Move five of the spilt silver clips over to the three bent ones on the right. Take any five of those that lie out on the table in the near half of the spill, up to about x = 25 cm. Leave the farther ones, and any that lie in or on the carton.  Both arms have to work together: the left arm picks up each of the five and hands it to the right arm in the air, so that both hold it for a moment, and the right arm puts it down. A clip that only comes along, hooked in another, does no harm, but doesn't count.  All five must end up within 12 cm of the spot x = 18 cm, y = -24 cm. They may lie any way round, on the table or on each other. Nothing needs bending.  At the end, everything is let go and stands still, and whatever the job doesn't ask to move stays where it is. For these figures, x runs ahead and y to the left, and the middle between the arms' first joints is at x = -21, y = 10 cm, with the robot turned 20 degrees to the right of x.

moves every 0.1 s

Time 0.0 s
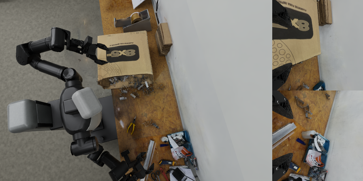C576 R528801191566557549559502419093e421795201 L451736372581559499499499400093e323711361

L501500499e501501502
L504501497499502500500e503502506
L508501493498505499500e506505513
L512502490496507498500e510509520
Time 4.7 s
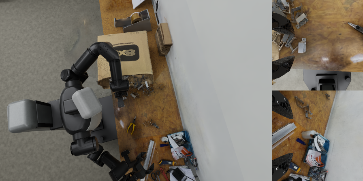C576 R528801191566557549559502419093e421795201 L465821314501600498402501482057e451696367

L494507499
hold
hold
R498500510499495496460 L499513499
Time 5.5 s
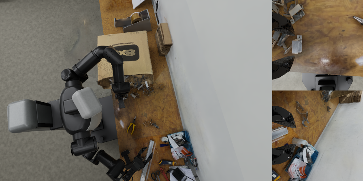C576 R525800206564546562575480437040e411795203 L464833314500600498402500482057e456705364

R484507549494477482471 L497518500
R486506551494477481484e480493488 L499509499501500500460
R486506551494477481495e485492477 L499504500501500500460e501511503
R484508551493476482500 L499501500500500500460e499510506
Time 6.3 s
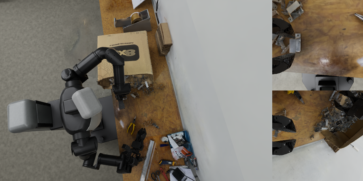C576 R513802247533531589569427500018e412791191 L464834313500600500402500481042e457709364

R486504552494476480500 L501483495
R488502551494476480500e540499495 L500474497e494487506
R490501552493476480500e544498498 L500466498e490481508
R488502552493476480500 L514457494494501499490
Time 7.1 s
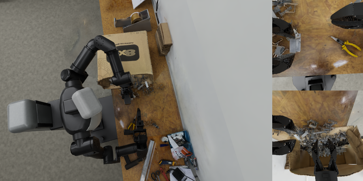C576 R501804286491541591503409542018e445790198 L483809308503597476401500485042e444699378

R495498529497487489500e529491508 L554479491480499497490
R497499514498493495500e517492497 L543485494485499497490
R499500503499498498500 L532490498489499498490
L515495498494500500490
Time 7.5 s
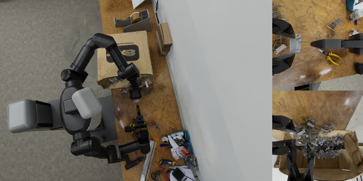C576 R500804292487544589493410543018e451788200 L498803305507590458401501485042e441703383

L506499501
hold
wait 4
R499506508500501500500
R497511517501502500500
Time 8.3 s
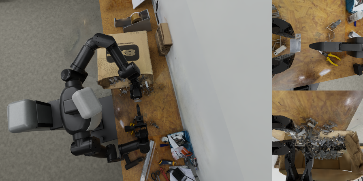C576 R500805294488544589493410543018e450789201 L499803305507590457401500485042e441704383

R496512522502502500500
R497512523501502500500e493505509
R498509518e498500498
R497507512
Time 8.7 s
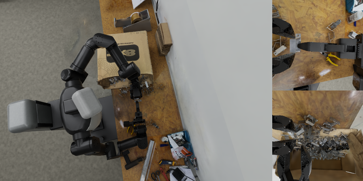C576 R499809302490543590494410542018e448791205 L499803305507590457401500485042e441704383

R498504506500500500481
R500501503501500500481e500499497
R500501500500500500488e501499495
hold
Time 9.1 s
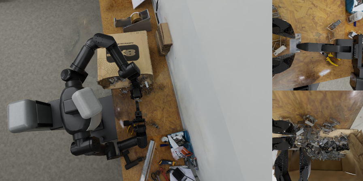C576 R499810303490543590494410542002e448791205 L499802305507590457401500485042e441704383

hold
hold
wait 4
L500500500500500500515
L500500500500500500515
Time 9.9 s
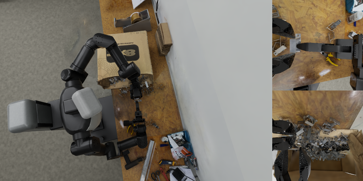C576 R499810303490542590493409542002e448791205 L499802305507590457401500485046e441704383

L500500500500500500514
R501503499 L500500500500500500506
R501503499
R501502499
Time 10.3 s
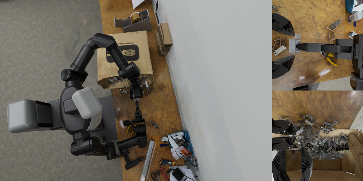C576 R499810303490542590493409542002e448791205 L499802305507590457401500485056e441704383

hold
hold
R502510493498500500498 L501500507504497501500
R503520486496500500499 L502500514509495502500
R509523473483501498498 L507508520516492504460
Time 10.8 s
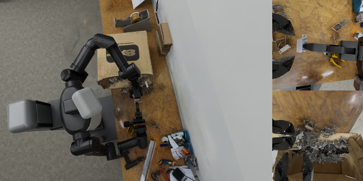C576 R500815299490549587493413548002e449790203 L499804309506594466402498479052e443702380

R514520464472500497499e522480464 L510517523521489506460
R514514461467498495498e530474467 L511524523524488507465
R513517459464497495499 L511528524525488507483
R513515461465497495499 L510530524524488507493
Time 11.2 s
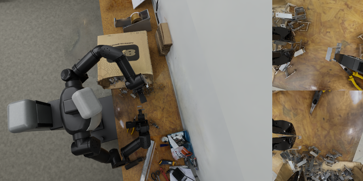C576 R507823282494584554489445583002e459781194 L502814319498600499408498462015e456702361

R515515460465498495499 L509531524524488507500
R515515461466498496499 L507528519518491506500
R514514464468498496499e530476504 L505525514512494504500e513530470
R511516473476499497499e524478501 L503514510506496501500e506520489
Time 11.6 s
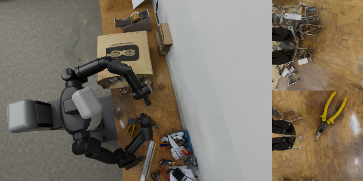C576 R513829267499599512486488598002e470774195 L504824327490597521412501452013e464711345

R508518478482498498499 L500506500
R503512488491499499499
R501504498
R500500500
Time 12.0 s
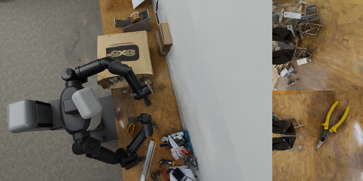C576 R514833263501600500484500599002e473772197 L504825327489597521413501451013e465712344

hold
hold
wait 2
R500512499 L494500501497506499540
R500524499 L488500502493513498540
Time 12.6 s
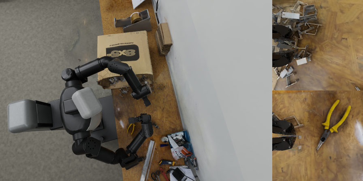C576 R515836263501600501484500599002e473772196 L503825327492598518410501456031e463711348

R498526499 L478503506488521497535
R497520500e506492496 L471507508485526496517
R499510500e509487493 L474521509491516499507
R502502496 L484532507497505501500
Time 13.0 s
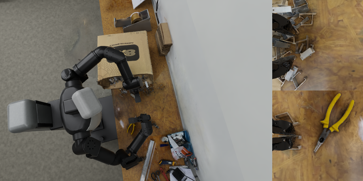C576 R514842263501600500484500599002e474770195 L496830328500600504402501481056e456708365

R501499500499500500516 L494530502
R500500500500500501516 L496522503
R500493500500500500514e507489494 L499511501501500500460e501513501
R500485500500500500506e509485491 L499504501501500500460e500508502
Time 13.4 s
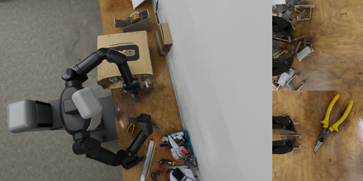C576 R514841263500600500485500599016e475768194 L495838329500600505402501481046e457714366

R501472500 L499500499499500501460
R501465500 L499500500500500501460
R497460509512501500517 L500499501502500494460
R493458518524503500517e491482462 L499498501503500488460
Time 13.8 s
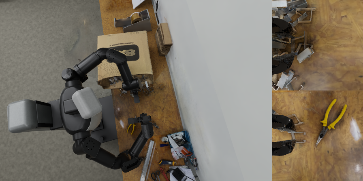C576 R513827266499599512486488598024e475763188 L496837329507600507402508481043e456715367

R490465520530505500514e481486456 L494498497502500488490
R488472522532505500505 L495498498503500488490
R486477521532505502500 L501498499501501493490
R485478521532505502500 L505498499
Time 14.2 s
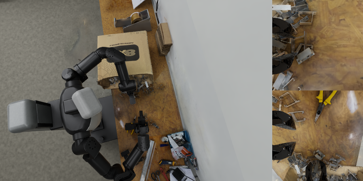C576 R508814277500582557493443582033e465760172 L496836329520598510404521482043e455717369

R486478521533505502500 L512497503
R484479521533505502500 L513496505
R485481519531505502500 L509492503
R485482519529504502500e469519496 L505489502
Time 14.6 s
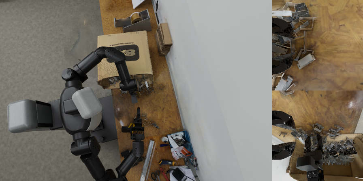C576 R502804287503546588498411547033e454762165 L500834330520598510404521482043e455715369

R489487514523503502500e476520502 L503478500
R493491511518503502500 L500469499
R498496505508502501500 L501459483493506503490
L499454469486511507490
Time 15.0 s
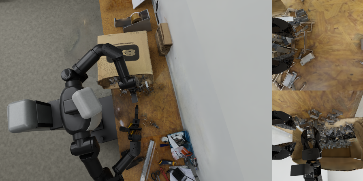C576 R500801290505528596501404528033e447768165 L499822325515599502402515486043e452707371

L501455462482514509490
L500462461481515510490
L500473470485512508490
L501480478489508505490
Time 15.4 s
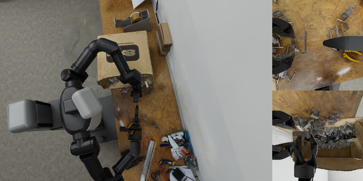C576 R500800290505528596501404528033e447768165 L499808310501597476400501503043e447701375

L501490489494504502490
L502496497
hold
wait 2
R500503509501502499500
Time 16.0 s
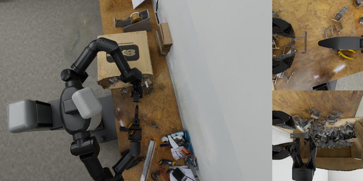C576 R500800291506528596501404528033e447769166 L499806308500596473400501505043e447701376

R500506518502503497500
R497508524502502498500
R498508524501502499500
R500506519
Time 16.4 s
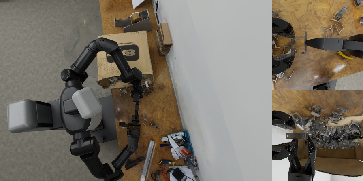C576 R500803299511526596499404526033e446774171 L499806308499596473400501505043e447701376

R499504514
R501503507500500500466
R500503502500500500466
R500502500500500500475
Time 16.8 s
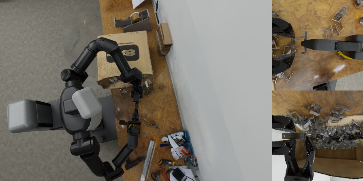C576 R500804302511526596499404526018e446776173 L499806308500596473400501505043e447701376

R500500500500500500482
R500500500500500501482
R500500500500500501482
hold
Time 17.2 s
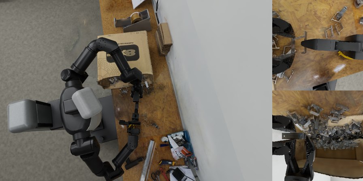C576 R500804302511526596499404526018e446776173 L499806308499596473400501505043e447701376

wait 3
L500500500500500501515
L500500500500500501514
L500500500500500500513
L500500500500500500506
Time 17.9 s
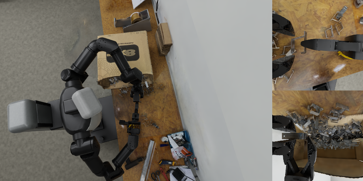C576 R500804302510526596500404526018e446776173 L499806308499596473400501505055e447701376

hold
hold
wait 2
R501511496498501500490 L499498503502503499500
R503522492496501501490 L497497506504507498500
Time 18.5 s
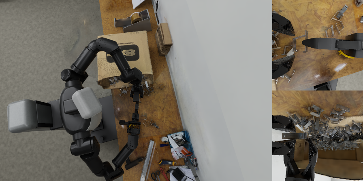C576 R501806301511528595500404528018e446776173 L499806309499597474400501508056e447700375

R510523485485505506490 L494501506508513496500
R518519480475509510490 L491508507510517495500
R520508480473509511490 L487513506512521495500
R522508479471509511490 L487516508514522495500
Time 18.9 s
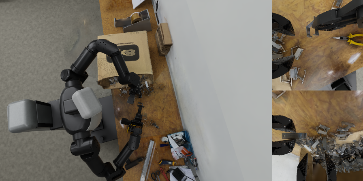C576 R509816291516563576519422560018e451774174 L496810312502599489406505533056e448696371

R522507480470510511490 L486518507514523495500
R522505483471509511490 L486519507514523494500
R522506484471509511490 L487519507513521495500
R525508482471510511490 L488519507512520496500
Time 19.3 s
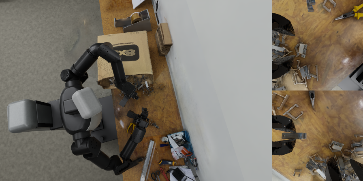C576 R518821282511592538541461582018e463774186 L491817315509599507421503561056e453694363

R523509483472509510490 L492518507509515496500
R523511483472509510490 L493517506507510497500
R517513488479507508490 L496510503503505499500e504512502
R513514492485505505490e523482522 L497504501e501513510
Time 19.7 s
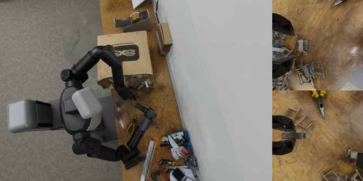C576 R525826276501600504553496584018e475771202 L490822317513598513429500571056e455695359

R506510494492503503490e514486508
R504502497 L500500497
L500500498
hold
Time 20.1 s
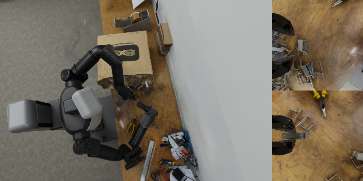C576 R527827275500600500555500584018e478768204 L489822317513598513429500571056e455697360

hold
R500513500 L501512501
R500524500 L503524503499501499500
R498526499 L503531506
R498520500e502496497 L502531507500501500500e506527505
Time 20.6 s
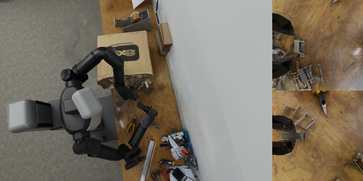C576 R527835275500600500555500584018e478769204 L491831317515598511431502572056e457702360

R499510500e506492495 L502524505e503524507
R501502498 L500519505
R500500499500500499516 L501509503500499500460
R500500500500500500516 L501504503500499500460
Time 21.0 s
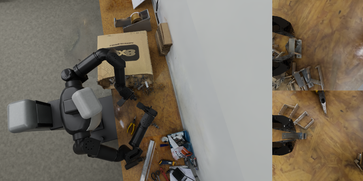C576 R527837274500600500555500584023e479767204 L491837318514598511431502572046e458709362

R499501500500499500515 L501501502500499500460
R499501500500499500507 L501501502500500500460
L501501502500500500460
L501501502500500500460
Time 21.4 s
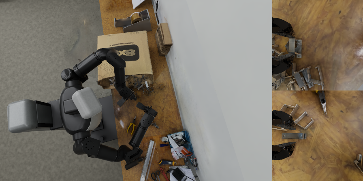C576 R527837274500600500554500584034e479767203 L491837318514598511431502572043e458709362

L501501502
L501501502
R500492500 L501501502
R500484500 L501501502
R502469501e510484494 L496501497
R502459501e513478492 L491501493e500509503
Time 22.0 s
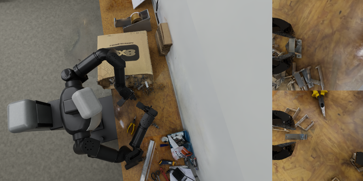C576 R526829274499600500554501584034e480765200 L491837318515598511431502572043e458709362

R493457508512497493484 L486501489e501511503
R480462516525493488484 L485501487
R470473516531491486487 L490494491
R468479516531491486495 L493487494
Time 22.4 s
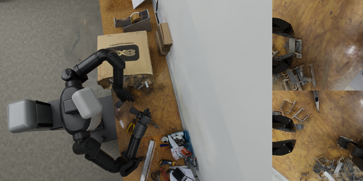C576 R519815282515592536543461582019e472762182 L486835314514598511431502572043e458710363

R465483515531491486500 L500473498
R466483516531491486500 L502463500e489479513
R467486513529492487500 L512454495494492503490e483481522
R469487512528492488500 L520450490488485507490
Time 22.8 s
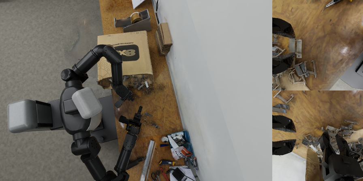C576 R507806290524561576520421557018e456758163 L486821313508599507426501567043e454705368

R475492508521494491500 L534455488485479507490
R482496505515496494500 L537465487484477508490
R491497503508497497500 L534473487483477509490
R498503499 L532475487484478509490
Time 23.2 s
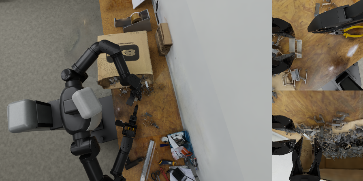C576 R500803292523544587511410542018e451756158 L498808308496599485409502540043e450706374

R503501498 L525480491488482507490
R502500499 L520484492490487505490
R502500499 L510492497495493502490
R502500499 L505497500
